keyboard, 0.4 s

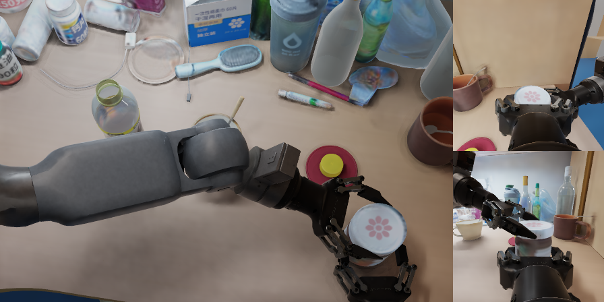R 232 897 249, -1 21 98, 100 0 1, 81. L 244 846 238, 88 40 -26, -29 0 -96, 85. Camera 941, 0 91 40, 100 0 0

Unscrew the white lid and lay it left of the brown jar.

R> x41 L> w3 q16 x41
